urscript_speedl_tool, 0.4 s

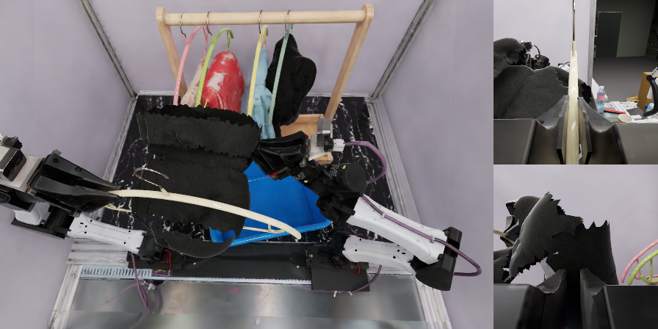R 1 456 310, -75 -61 25, 19 17 97, 10. L -231 411 188, 88 -45 -16, -18 0 -98, 11. Camera 972, -1 87 50, 100 1 0

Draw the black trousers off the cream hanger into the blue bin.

speedl(in_tool([0.011, 0.020, -0.005, -0.13, 0.02, 0.09]), a=5) # right
rq_move(255) # right
speedl(in_tool([-0.002, 0.005, 0.000, -0.06, 0.01, -0.03]), a=5) # left
rq_move(255) # left
